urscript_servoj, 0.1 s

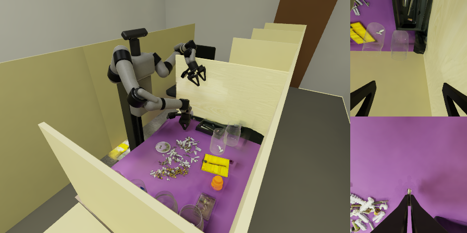R joints -54 20 -79 -92 -52 -38 -66, 328 42 39, -1 0 -100, -32 95 0, 4. L joints 46 105 106 -139 8 -43 -80, 360 172 343, 57 3 -82, -2 100 3, 89. Camera 785 -761 769, -46 69 -56, 83 56 0
servoj([-0.9351, 0.3498, -1.3861, -1.6095, -0.8991, -0.6563, -1.1453]) # right
rq_move(245) # right
servoj([0.8008, 1.8392, 1.8585, -2.4188, 0.1412, -0.7485, -1.3963]) # left
rq_move(4) # left

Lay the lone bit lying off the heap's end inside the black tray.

servoj([-0.9821, 0.3749, -1.3803, -1.6548, -0.8489, -0.6429, -1.1786]) # right
rq_move(255) # right
